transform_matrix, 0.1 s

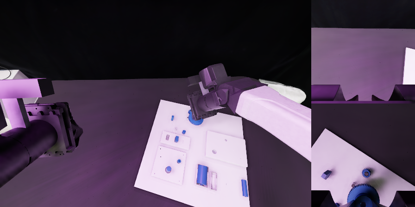R 443 -135 64, 40 11 -91, 25 -97 -1, 30. L 335 248 232, 74 0 -67, 0 -100 0, 25. Camera 208 49 547, 54 -3 -84, -5 -100 0
right matrix: 0.882 0.255 0.396 0.443 0.227 -0.967 0.115 -0.135 0.412 -0.011 -0.911 0.064; gripper: 0.030
left matrix: 0.668 -0.001 0.744 0.335 -0.004 -1.000 0.002 0.248 0.744 -0.004 -0.668 0.232; gripper: 0.025

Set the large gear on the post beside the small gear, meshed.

right matrix: 0.857 0.281 0.432 0.453 0.247 -0.960 0.134 -0.119 0.452 -0.008 -0.892 0.069; gripper: 0.000
left matrix: 0.669 0.000 0.744 0.335 -0.002 -1.000 0.002 0.248 0.744 -0.003 -0.669 0.232
